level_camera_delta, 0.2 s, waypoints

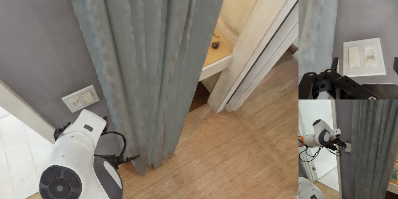R -206 623 257, -18 73 66, -97 0 -26, 88. Camera 1857, 0 88 47, 100 0 0

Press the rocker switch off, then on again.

R498519517499500500460
